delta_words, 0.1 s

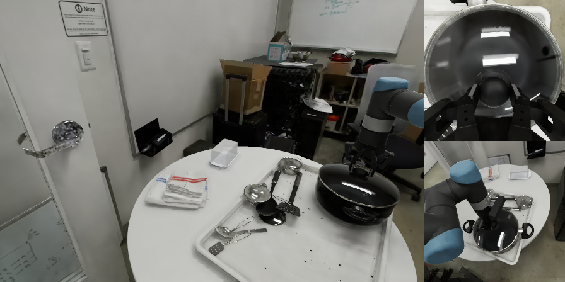R 514 442 638, 2 100 -3, 79 -4 -61, 42. Camera 604, 1 47 88, 100 -2 0

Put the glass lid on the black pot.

R away 1 tipaway 0 close 32
